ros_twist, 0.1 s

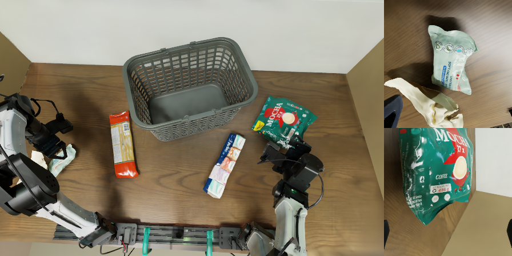R 310 -400 146, 80 -30 -52, 48 -19 86, 105. L 282 474 125, -14 9 -99, -58 -82 1, 96. Camera 70 -45 893, 38 1 -93, 4 -100 0

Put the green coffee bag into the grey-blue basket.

right_twist: {linear: {x: 0.027, y: -0.030, z: -0.091}, angular: {x: -0.04, y: -0.06, z: 0.06}}
right_gripper: {position: 0.105}
left_twist: {linear: {x: -0.019, y: 0.018, z: -0.093}, angular: {x: 0.04, y: 0.18, z: -0.03}}
left_gripper: {position: 0.095}
